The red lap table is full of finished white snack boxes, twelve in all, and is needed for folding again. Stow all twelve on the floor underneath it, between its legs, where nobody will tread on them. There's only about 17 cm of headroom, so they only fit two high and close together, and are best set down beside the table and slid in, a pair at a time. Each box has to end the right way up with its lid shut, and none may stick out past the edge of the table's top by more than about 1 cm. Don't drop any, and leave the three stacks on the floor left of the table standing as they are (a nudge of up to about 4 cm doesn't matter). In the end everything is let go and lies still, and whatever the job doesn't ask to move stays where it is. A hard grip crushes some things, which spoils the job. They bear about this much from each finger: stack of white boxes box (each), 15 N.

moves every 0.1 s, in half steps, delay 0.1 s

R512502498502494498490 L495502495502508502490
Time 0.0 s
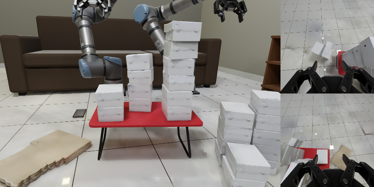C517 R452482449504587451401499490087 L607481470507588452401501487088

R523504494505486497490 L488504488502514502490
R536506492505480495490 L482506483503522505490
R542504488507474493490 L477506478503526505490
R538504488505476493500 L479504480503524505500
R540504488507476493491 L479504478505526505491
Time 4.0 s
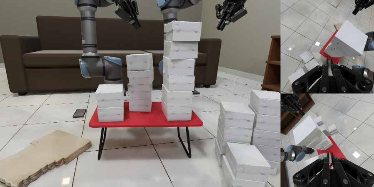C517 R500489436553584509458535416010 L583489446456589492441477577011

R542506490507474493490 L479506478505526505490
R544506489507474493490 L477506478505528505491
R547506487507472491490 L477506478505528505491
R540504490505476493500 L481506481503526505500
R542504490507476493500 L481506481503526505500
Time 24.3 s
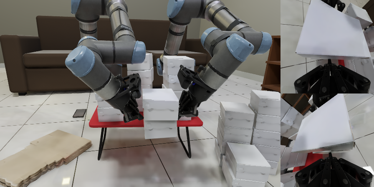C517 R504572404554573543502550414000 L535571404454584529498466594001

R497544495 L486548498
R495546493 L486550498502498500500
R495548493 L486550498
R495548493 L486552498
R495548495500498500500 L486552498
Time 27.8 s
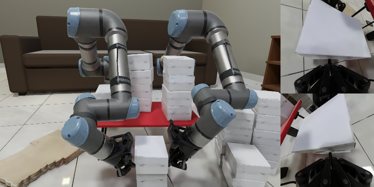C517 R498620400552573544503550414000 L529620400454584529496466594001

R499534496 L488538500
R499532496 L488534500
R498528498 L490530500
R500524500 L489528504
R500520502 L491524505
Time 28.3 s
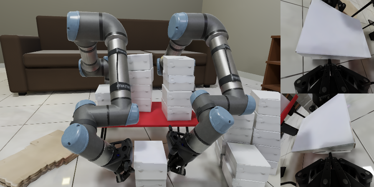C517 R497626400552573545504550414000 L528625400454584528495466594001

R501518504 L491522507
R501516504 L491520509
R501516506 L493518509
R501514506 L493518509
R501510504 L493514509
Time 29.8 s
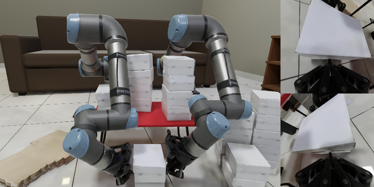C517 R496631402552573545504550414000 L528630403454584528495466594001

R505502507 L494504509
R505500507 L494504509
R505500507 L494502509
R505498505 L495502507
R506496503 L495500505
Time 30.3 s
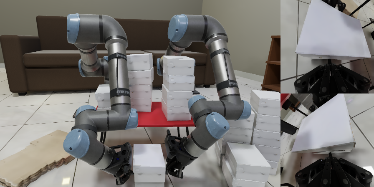C517 R496632404552573545504550414000 L528631404454584528495466594001

R506496501 L495498503
R506494499 L496498501
R506494499 L496496501
R504494499 L496496499
R504494499 L496496499
R505494497 L496498499
R505494497 L496498499
R505494497 L496498499
R505494497 L496498499
R505494497 L496498499
R505494497 L496498499
R505494497 L496498499
R495492495 L507496497
R483490493 L519494497
R477480494 L527486498
R470472497 L532476501
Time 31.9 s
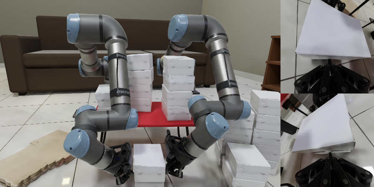C517 R496632404552573545504551414000 L528631405453584528496466594001

R470470499 L532474501
R473464502 L530468505
R477462506 L525464508
R480456509 L523460510
R482454509 L522456512
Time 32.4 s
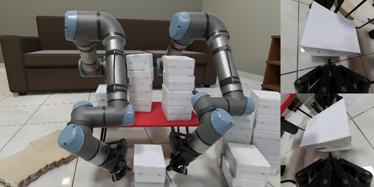C517 R492628404552573545504550414000 L532628405453584528496466594001

R482452511 L522456512
R482450511 L522454512
R482450511 L522454512
R484456510 L521460509
R486456510 L521460509
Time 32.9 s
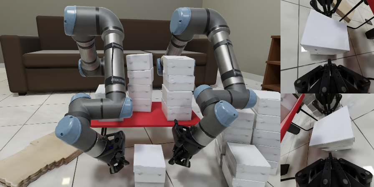C517 R490621406552573545504550414000 L534621407453584528496466594001

R488456510 L520458511
R488452512 L520456511
R490450513 L520456511
R490450513 L520454511
R490456511 L518460511
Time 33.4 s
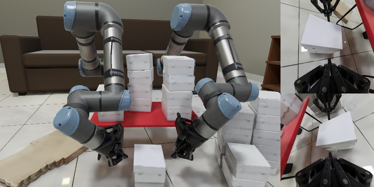C517 R489614408552573545504550414000 L537615409453584528496466594001

R492456511 L518460511
R496454512 L520460511
R498452512 L520458511
R500450512 L522456512
R502450512 L522454512
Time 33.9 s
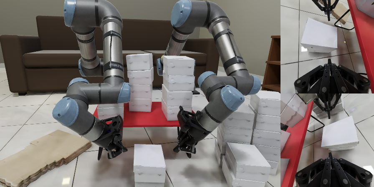C517 R489608409552573545504550414000 L539609411453584528496466594001

R504450513 L522454512
R508450513 L522454512
R510450514 L520454511
R512452514 L520454511
R514452514500498500500 L520454513
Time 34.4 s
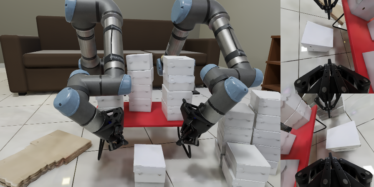C517 R489601411552573545504550414000 L542602413453584528496466594001

R516452515 L522454514
R516452513 L522454514
R516452513 L522454514
R514456512 L520460511
R514456512 L518460511
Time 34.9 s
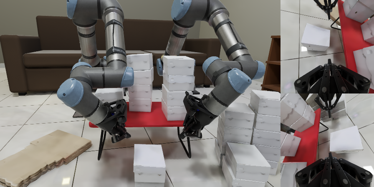C517 R492594413552573545505550414000 L544596414453584528496466594001

R516456513 L518458511
R516456513 L520458511500498500500
R518456513 L520456511
R518454513 L522454512
R520454513 L522454512
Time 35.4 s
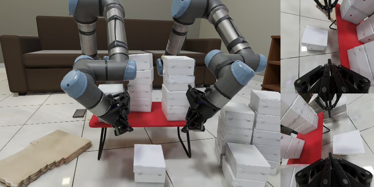C517 R494588415552573545505550414000 L547590416453584528495466594001

R520454513 L522454514
R518458511 L518460511
R517458511 L518460511
R516458513 L518460511
R518456513 L520458511
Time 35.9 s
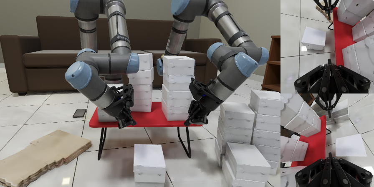C517 R497582417552573545505550414000 L549583418453584528495466594001

R518456513 L520456513
R520454513 L522454514
R520454513 L522454514
R520454513 L522454514
R518458513 L520460511
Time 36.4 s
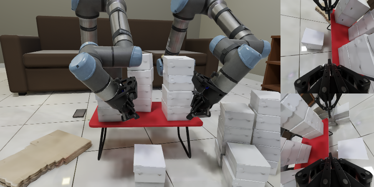C517 R500576419552573545505550414000 L552577420453584528495466594001

R516458513 L518460511
R518458513 L518460511
R518456513 L520458511
R518456513 L520456511
R520454513 L522454512
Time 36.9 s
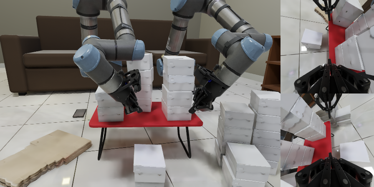C517 R503570420552573545505550414000 L554571422453584528495466594001

R520454513 L522452512
R520454513 L522452512
R518460513 L519458509
R516460513 L519458509
R518460513 L518458511
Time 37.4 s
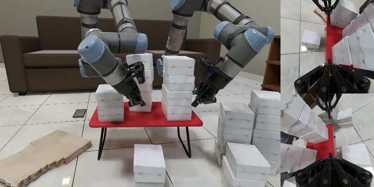C517 R507563422552573545505550414000 L557564424453584528495466594001

R518458513 L520456511
R518456513 L520454513
R520454513 L520454513
R520454513 L520454513
R520452513 L520454513
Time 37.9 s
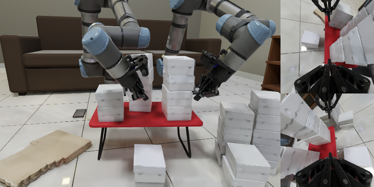C517 R509557424552573545505550414000 L559558425453584528495466594001

R518458511 L518458511
R518458511 L518458511
R518458511 L518458511
R518456511 L518456513
R518454511 L518456513
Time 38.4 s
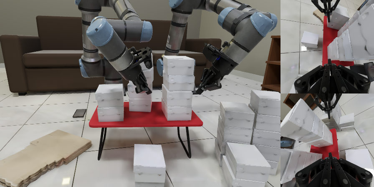C517 R512552426552573545505550414000 L561552427453584528495466594001

R520452511 L520454513
R520452513500498500500 L520454513500498500500
R520452513 L520454513
R518458511 L518458513
R518458511 L518458513
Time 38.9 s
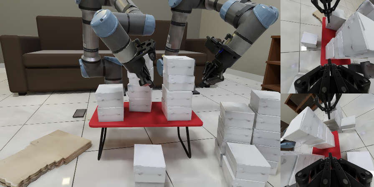C517 R516545428552573546505550414000 L564545429453583528495466594001

R518458511 L518458513
R518456511 L518456515
R518454513 L518454515
R520454513 L518454515
R520452513 L518454515
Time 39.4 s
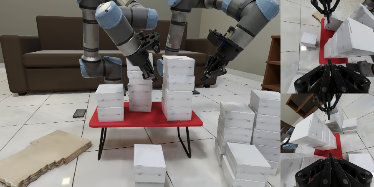C517 R518539430551573546505551414000 L566539432452583528494465594001

R520452513 L518454515
R518458511 L516458515
R518458511 L516458515
R518458511 L516458515
R518456511 L518456515
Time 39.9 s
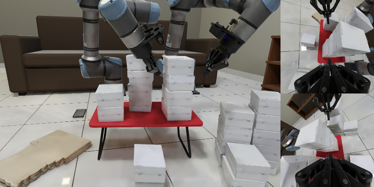C517 R522533431551573546505551414000 L568533434452583528494465594001

R517460511 L516460513
R511468508 L513470510
R507478505 L509480506
R504486503 L508488503
R502492502 L506494501
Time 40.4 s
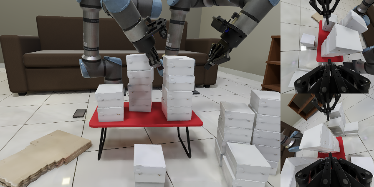C517 R524528433551573546505550414000 L569528436452583528494465594001

R500494502 L506496501
R500496500 L504498501
L504498501
hold
hold
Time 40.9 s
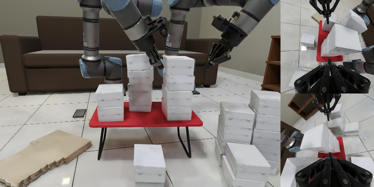C517 R524527433551573546505550414000 L570527436452583528494466594001

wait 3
R498508510 L496508510
R499514520 L495514519
R499522530 L494520527
R500524536 L492526535
R500526540 L494528538
R499528542 L494530540
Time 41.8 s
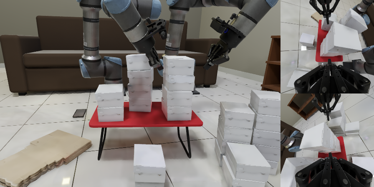C517 R524529436552573546505550414000 L570529439452584528494466594001

R499528542 L494530540
R500526538 L494526538
R502526539 L494526538
R502526539 L492526537
R504526541 L492528539
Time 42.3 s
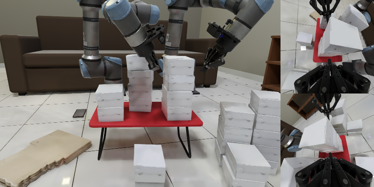C517 R524533442552573546505550414000 L569533444452584528494466594001

R504528541 L492528539
R504526541 L494528540
R504526539 L494528538
R504524537 L494526536
R505522533 L495524532
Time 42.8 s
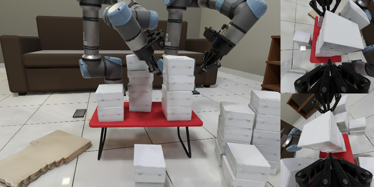C517 R524537447552573546505550414000 L568537450452584528494466594001

R503520531 L495522530
R502516523 L497516522
R505514521 L495514519
R505512519 L493514517
R507512517 L493514517
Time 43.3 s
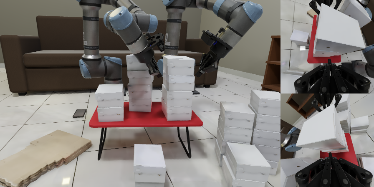C517 R525540451552573546505550414000 L567540454452584528494466594001

R507512517 L491514517
R505512517 L492512515
R504508513 L494510511
R506506511 L493508509
R509504507 L491506507
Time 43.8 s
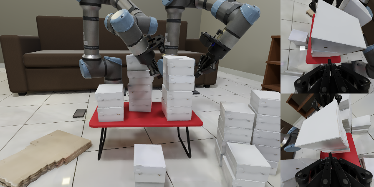C517 R526541454552573546505550414000 L566541456452584527494466594001

R511504506 L489504504
R511502506 L487504504
R512502504 L486502502
R510502504 L488502502
R510502504 L488502502
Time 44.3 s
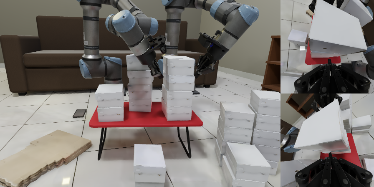C517 R527542454552573545505550414000 L565542456453584527494466594001

R510504504 L488504502
R510504504 L488504502
R510504504 L489504502
R508504503 L489502502
R508504503 L491502503
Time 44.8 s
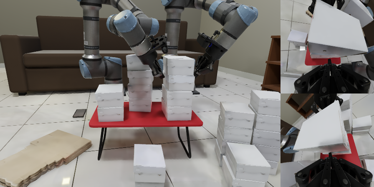C517 R528542455552573545506550414000 L564542457453584527494466594001

R508504503 L490502500
R508504503 L490502500
R508502503 L490502500
R508502503 L490502500
R506502503 L490502500
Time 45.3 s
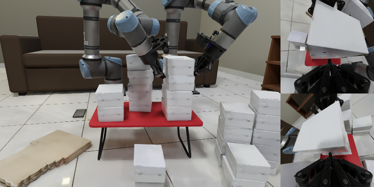C517 R530542455552573545506550414000 L563542457453584527494466594001

R506502501 L492502501
R504504501 L494502501
L496502501
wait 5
L496500501
R502500502 L496500501
L496500501
L496500501
L496500501
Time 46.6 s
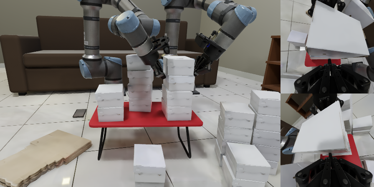C517 R530542455551573546505550414000 L562542457453584527494466594001

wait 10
R502488500 L496488501
R504476501 L496476501
R504464501 L496464501
R504460501 L498462500
R504468501 L496470499
R504478501 L496480499
R504486501 L496488499
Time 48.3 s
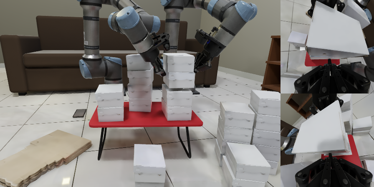C517 R530539455551573546505551414000 L562538457453584528494466594001

R504490501 L496494499
R504494501 L496496499
R504494501 L496496499
R504494501 L496498499
R504494501 L496498499
R504494501 L496498499
R504494501 L496498499
R504494501 L496498499
R504496501 L496498499
R504496501 L496498499
R504496501 L496498499
R500494490 L494496489
R498492477 L490494476
R495490467 L487494466
R492490458 L484494459
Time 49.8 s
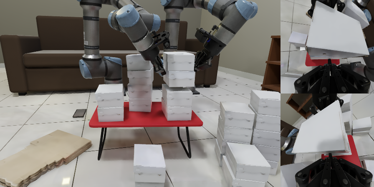C517 R530537454551573546505550414000 L562537456453584527494466594001

R491490454 L483494455
R489490454 L483494453
R489490452 L481492452
R490492460 L484494459
R490492458 L484494459
